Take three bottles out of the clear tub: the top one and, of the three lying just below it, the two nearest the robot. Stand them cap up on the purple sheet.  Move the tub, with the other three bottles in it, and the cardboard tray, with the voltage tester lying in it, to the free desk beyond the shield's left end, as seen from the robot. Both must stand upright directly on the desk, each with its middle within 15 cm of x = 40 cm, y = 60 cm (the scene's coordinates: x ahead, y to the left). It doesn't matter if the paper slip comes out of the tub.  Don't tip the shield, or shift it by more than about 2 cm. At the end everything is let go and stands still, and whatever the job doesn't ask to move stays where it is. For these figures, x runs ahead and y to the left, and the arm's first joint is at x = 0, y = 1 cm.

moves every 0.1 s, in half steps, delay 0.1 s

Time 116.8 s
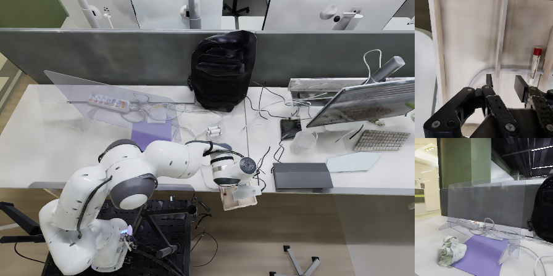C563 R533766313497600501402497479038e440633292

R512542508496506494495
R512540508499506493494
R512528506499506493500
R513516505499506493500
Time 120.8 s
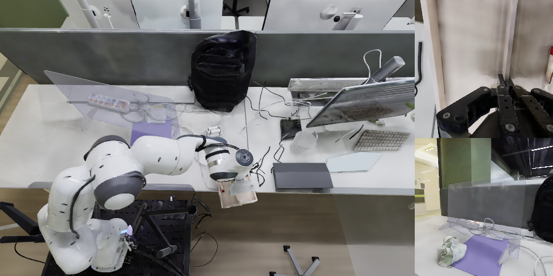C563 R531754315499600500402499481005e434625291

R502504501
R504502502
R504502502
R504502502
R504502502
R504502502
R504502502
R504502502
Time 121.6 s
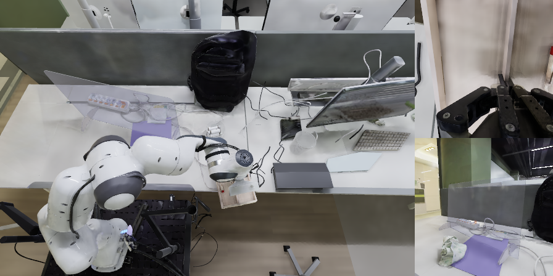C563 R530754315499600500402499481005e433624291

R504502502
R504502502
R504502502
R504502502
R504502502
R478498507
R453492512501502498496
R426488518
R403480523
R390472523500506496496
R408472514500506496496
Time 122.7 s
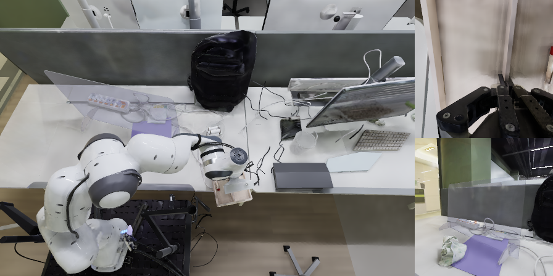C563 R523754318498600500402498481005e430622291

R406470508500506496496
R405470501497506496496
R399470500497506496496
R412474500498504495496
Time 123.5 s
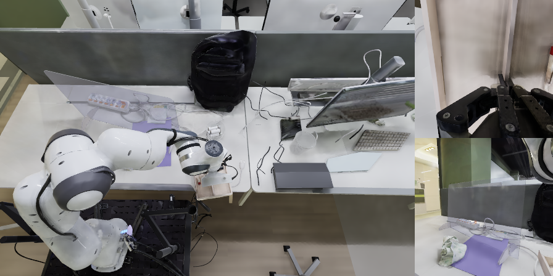C563 R499750324497600501401497485005e417610288

R411474504499504493496
R409472503499504493496
R400472503499504493496
R414474501500504496496
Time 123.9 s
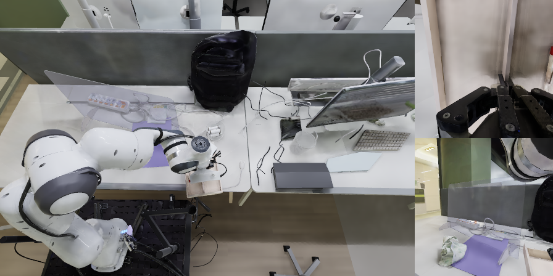C563 R487748327498600500401498486005e410605285

R411474504500504496496
R411476504501504494496
R403476505501504494496
R415478504501504494496
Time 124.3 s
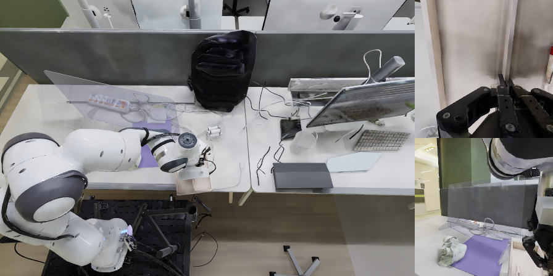C563 R474746329497600499401497488005e404601281

R411478507503504495496
R409478507503504495496
R401480510503504495496
R413482507503504495496
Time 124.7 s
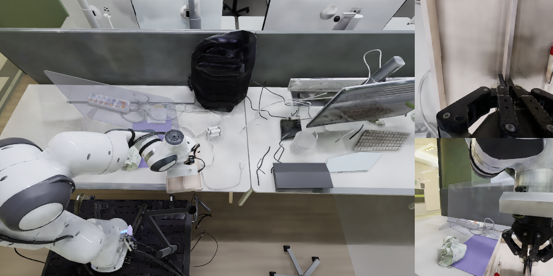C563 R463744331498600498401497489005e400598276

R410482510505502496496
R407482511505504496496
R399482514505504496496
R413484512505502496496
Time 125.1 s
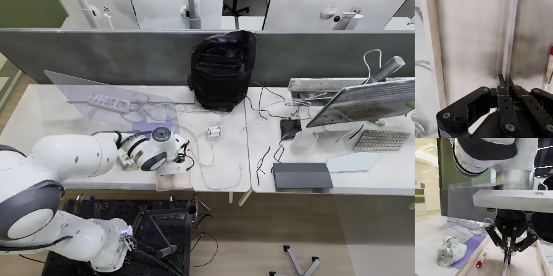C563 R451743333497600498400497491005e396596272

R410484513505502494496
R409484512505502494496
R399486514505504496496
R411486511505504496496
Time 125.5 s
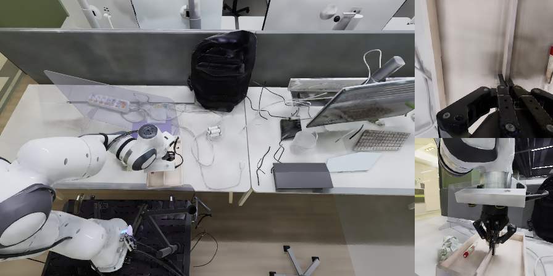C563 R438742335498600498400498492005e393595268

R411486511505504496496
R410486510505502496496
R402488513505502496496
R416488511505502496496
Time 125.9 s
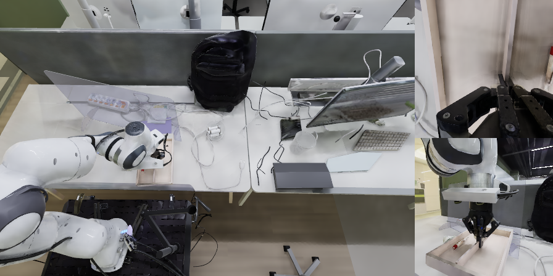C563 R426741338498600498400498494005e390594264

R414488510505502496496
R412488509505504496496
R402488511505504496496
R416490507505502496496
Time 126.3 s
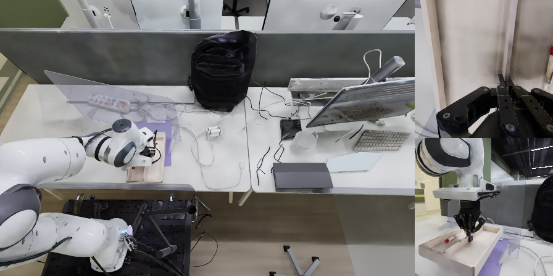C563 R414740340498600498400498496005e387593263

R413490507505502496496
R411490507505504496496
R403490509505504496496
R417492505504502497496
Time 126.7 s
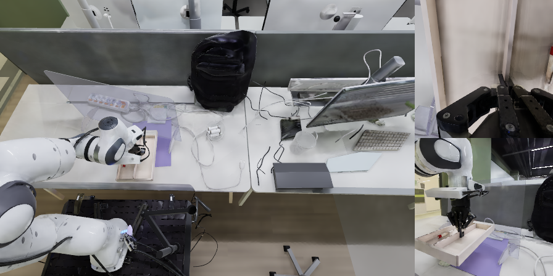C563 R402740343499600498400499497005e385593262

R415492504
R411494502505504498496
R402494504505504498496
R414494501504504500496
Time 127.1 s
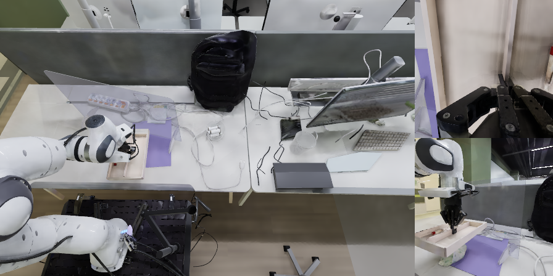C563 R390740344500600498400500497005e382593261

R411494502504504500496
R411494504504504500496
R402496508505504498496
R415496508505504498496
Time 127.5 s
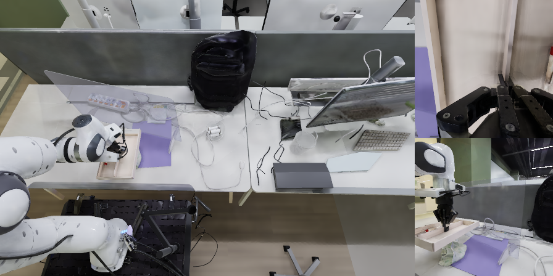C563 R377740345500600498400500498005e380593262

R412498509
R411502508
R402506508
R415508508
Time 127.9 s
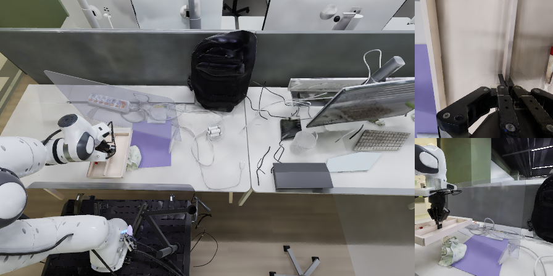C563 R365739345500600499400500499005e378593262

R411510508
R409512507
R400512507
R413512507
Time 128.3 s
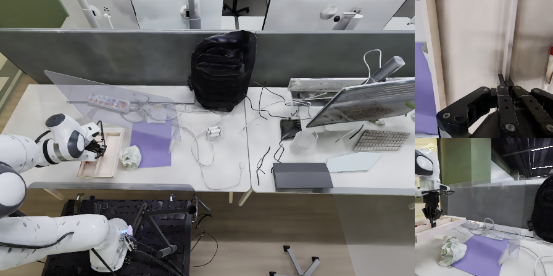C563 R353739346500600499400500499005e376594264

R411512507
R410514506
R401514506
R415514504
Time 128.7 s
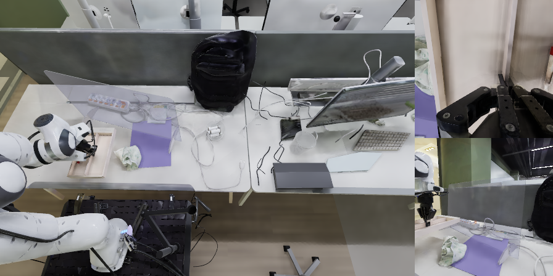C563 R340740346500600499400500499005e373595268

R412514505
R411514504
R403514505
R416514502
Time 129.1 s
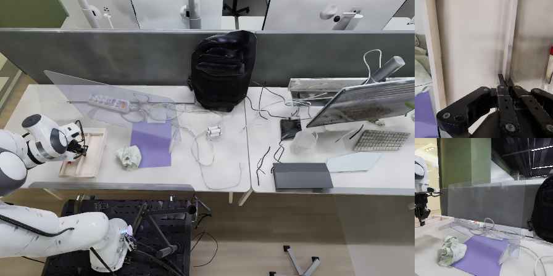C563 R328741347500600499400500500005e371596273

R414514501
R411516502
R402516502
R417514500
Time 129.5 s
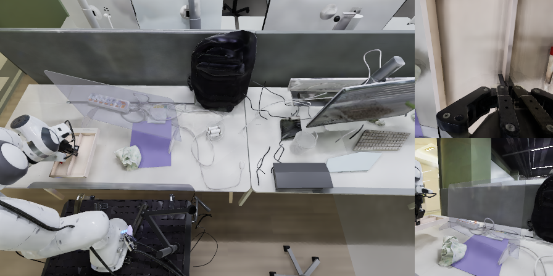C563 R316743347499600500400499500005e368598277

R413514499
R413514499
R405514497
R419514497
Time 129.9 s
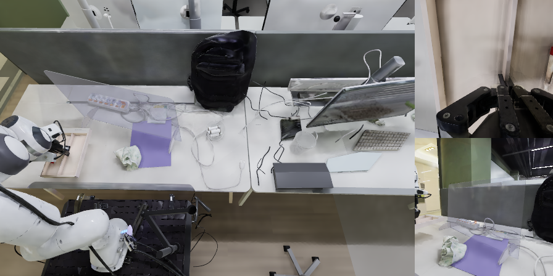C563 R303744347498600501400498500005e364601282

R417514496
R414516497
R404514498
R419514497
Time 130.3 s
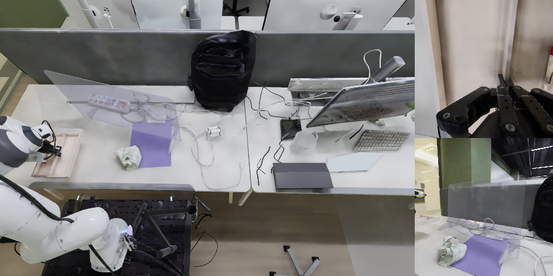C563 R291745347498600500400498500005e359604287

R416516498
R415516499
R406516499
R420516499
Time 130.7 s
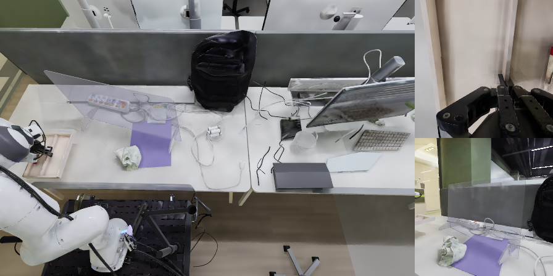C563 R278746347498600500400498500005e354609290

R417516500
R414518501
R407518502501502494496
R420518502503502495496
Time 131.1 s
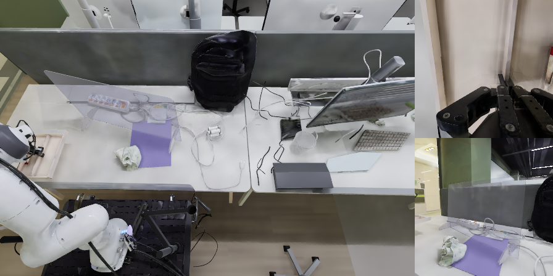C563 R266747347498600499400498500005e348613294

R418518503503502495496
R417520505503502495496
R407520507504500493496
R420518507504500493496
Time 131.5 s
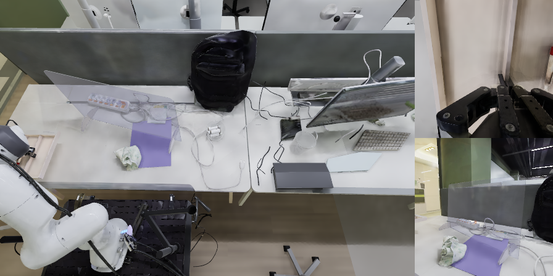C563 R254748347497600498400497500005e342619296

R417520505504500493496
R414522506504500493496
R404522507505502494496
R418520508505502494496
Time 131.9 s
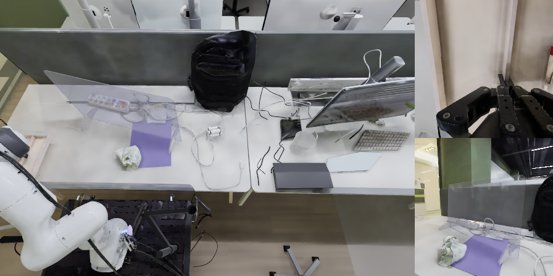C563 R242749346497600498400497500005e336626298

R416524507505502494496
R411526507505500494496
R404530507505500494496
R420528507505500494496
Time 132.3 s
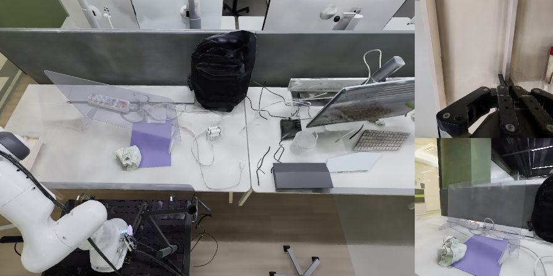C563 R230751346497600497400497500005e329635299

R425546507507502495496
R430564509508502493496
R435570509508502493496
R452578507507502495496
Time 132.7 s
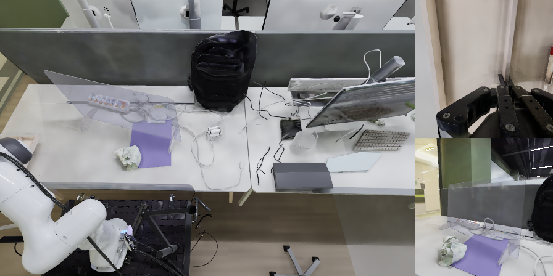C563 R220755347498600497400498500005e322646299

R468576506507502495496
R483570507507502495496
R489558508507500495496
R493538505507500495496
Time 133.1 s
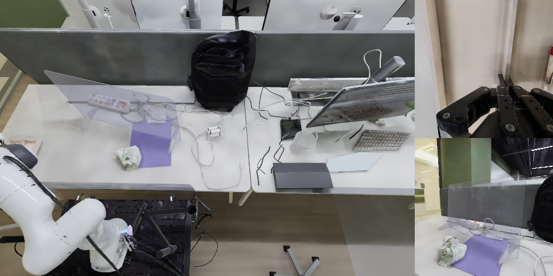C563 R216765347498600497400498500005e318657298

R492530503509500496496
R493524501509498496496
R493524501509498496496
R494524499509498496496
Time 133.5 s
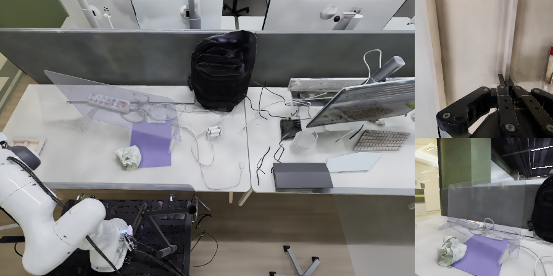C563 R216769347498600497400498501005e317661299

R494526499509498496496
R496528500509498496496
R493528501508498497496
R493524501508500497496
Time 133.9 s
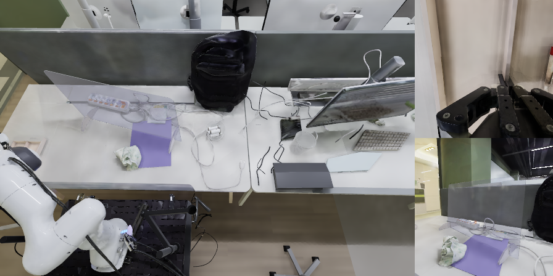C563 R216772347499600497400499501005e317663299

R492518503508498497496
R493514501508498497496
R493514501508498497496
R494514499508498497496
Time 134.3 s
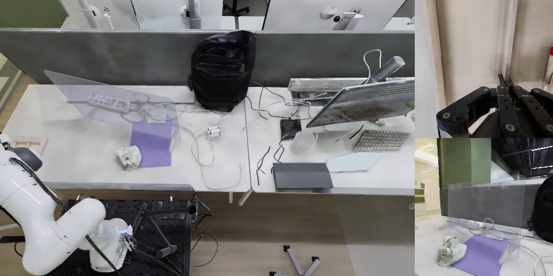C563 R216773347499600496400499501005e317664298

R494514499508498497496
R494512499508498497496
R494508499
R496504500
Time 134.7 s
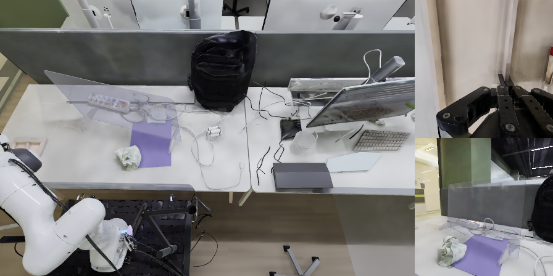C563 R215774347500600499400500500005e316665298

hold
hold
hold
hold
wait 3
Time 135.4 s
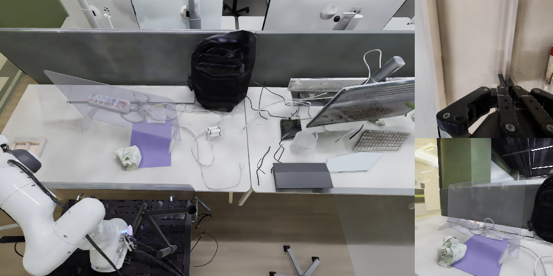C563 R215774347500600501400500500005e315666297

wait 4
R503500499498500499532
R503500499498500499532
R503500499498500499529
R502500496498500499519
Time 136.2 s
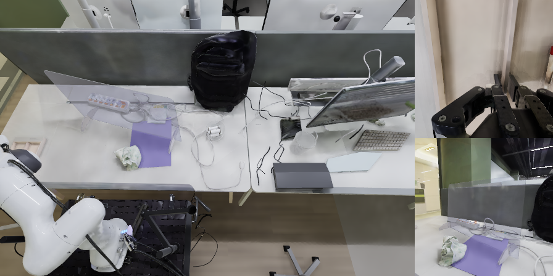C563 R215774348500600501400500500022e315666297

R503500495498500499510
R501500494
R501498494
R501498494
R501498494
R501498494
R501498494
R501498494
R501472494
R500446496
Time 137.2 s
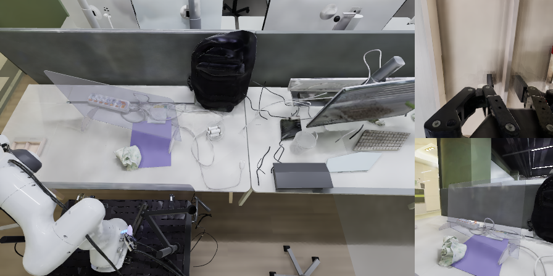C563 R215774348500600501400500500037e316665297

R505418498
R513394500
R545402500
R576418500
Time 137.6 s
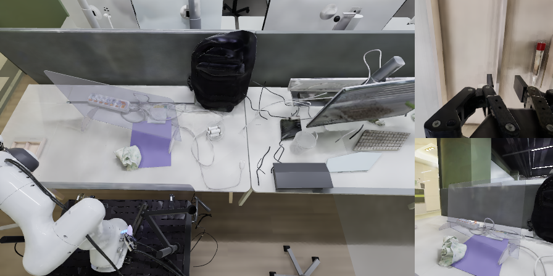C563 R213766348499600501400499500037e317660297

R601438500
R614454500
R617462499
R617466494
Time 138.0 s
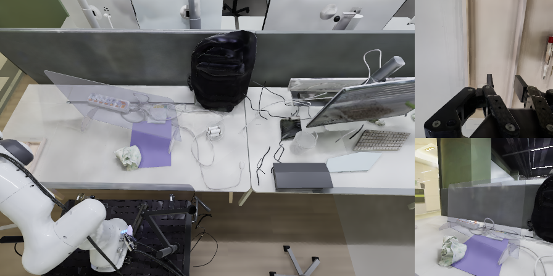C563 R224757350501600501400501501037e322646299

R597470491
R597468491
R596466493
R603464496
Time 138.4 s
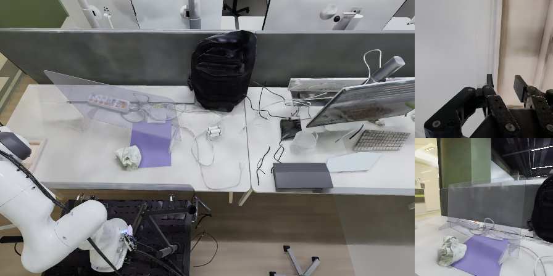C563 R238755350502600500400502502037e330635299

R587466497
R589466498
R591466497
R598466498500498504500
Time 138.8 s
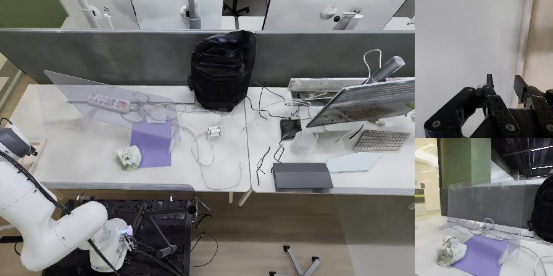C563 R250752351503600500400503501037e337626299

R583468500500498504500
R585466501499498506500
R586464499501498507500
R594464501501498507500
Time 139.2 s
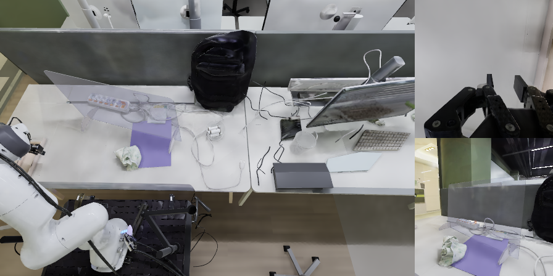C563 R263750351503600500400503502037e344619297

R580466501502498505500
R582464501502496505500
R585464501501496507500
R591464501501498507500
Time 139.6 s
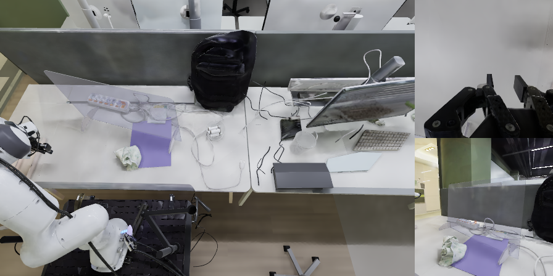C563 R275747352503600500400503501037e350613294

R579466504501498507500
R580466505502498505500
R581464503504498506500
R588464504504498506500
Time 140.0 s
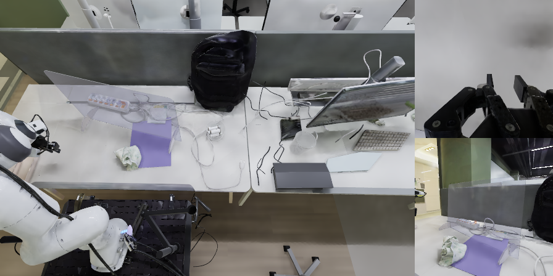C563 R287745352503600499400503501037e356608290

R574466504504498506500
R579466504504498506500
R582464506504498506500
R590464508504498506500
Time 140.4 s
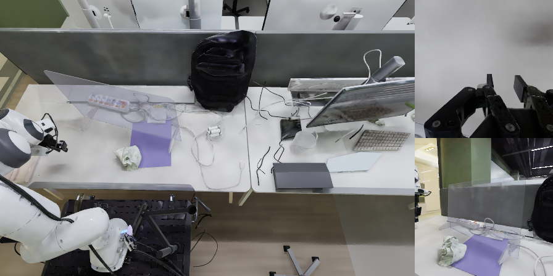C563 R299742353503600498400503501037e361604286

R577468508504498506500
R580468509504500506500
R583468509506500505500
R591468510506500505500
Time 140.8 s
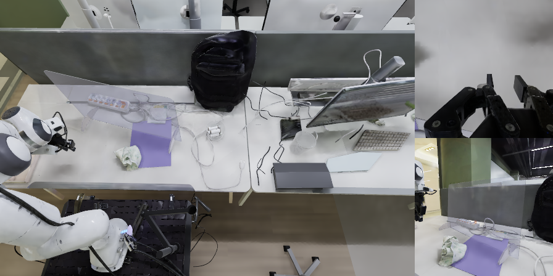C563 R311740353502600498400502502037e366600281

R580470511506500505500
R581470512506502505500
R584470511506502505500
R592472513506504505500
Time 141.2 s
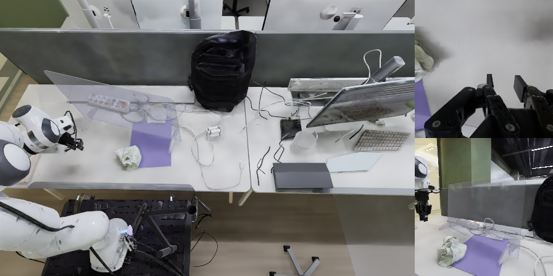C563 R324738353502600497400502503037e369598277

R579474513506502505500
R581474512506504505500
R583474513506504505500
R592476513506504505500
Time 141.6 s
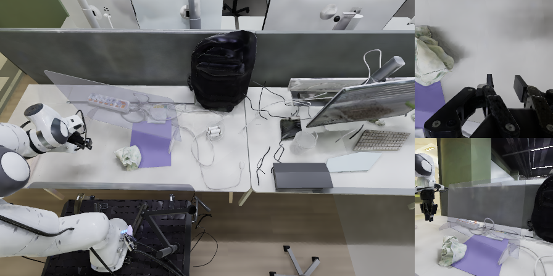C563 R336736354502600497400502505037e372596273

R579476513506504505500
R583478513506504505500
R583478513507506504500
R592478513507506504500
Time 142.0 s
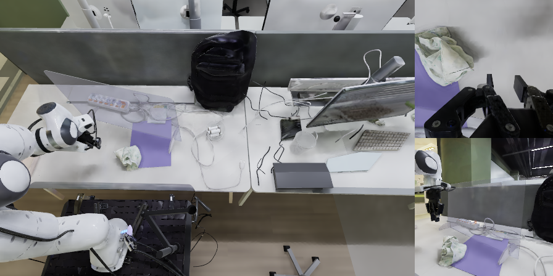C563 R348735355502600497400502508037e375595269

R579480513507506504500
R581480512507506504500
R586482512507506504500
R594482514507508504500
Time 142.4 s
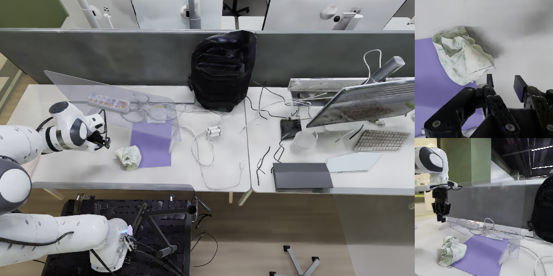C563 R360734355502600497401502512037e377594267

R580484514507506504500
R583484513507508504500
R585484514507508504500
R594484514507510504500
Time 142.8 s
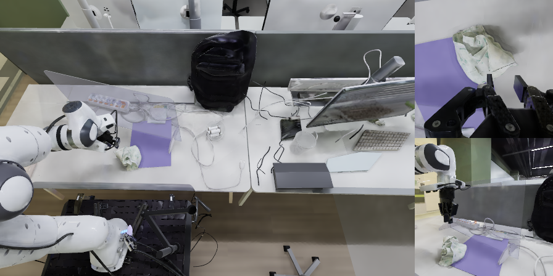C563 R373734355502600497402502517037e380594266

R580484514507508504500
R583486513508508502500
R588486513508508502500
R596486515508508502500
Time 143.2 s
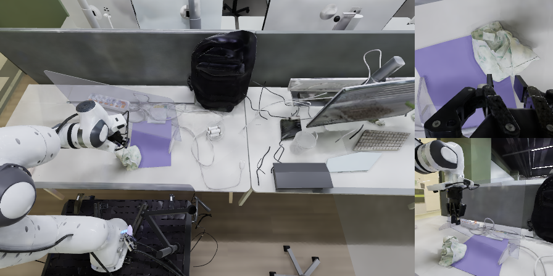C563 R385734356501600497403502523037e382594266

R584486516508506502500
R588486518508506502500
R591488519508508502500
R599488521506510501500
